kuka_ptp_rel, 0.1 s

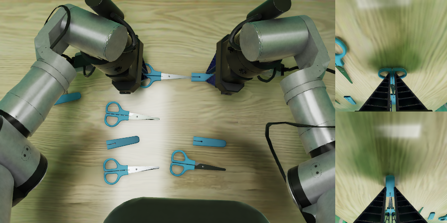R joints -51 -19 24 -51 -53 76 17, 440 -93 15, 1 29 -96, -100 1 -1, 16. L joints -58 20 -42 -47 64 70 -24, 441 54 13, 0 -26 -97, 100 -2 0, 10. Camera 137 -8 1136, 19 1 -98, 3 -100 0

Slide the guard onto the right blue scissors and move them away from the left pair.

R: PTP_REL {A1 -0.45, A2 0.62, A3 0.15, A4 0.54, A5 0.27, A6 -0.21, A7 0.41}
R: GRIP(0.0)
L: PTP_REL {A1 -0.22, A2 -0.17, A3 -0.01, A4 0.39, A5 -0.03, A6 -0.06, A7 0.11}
L: GRIP(0.0)
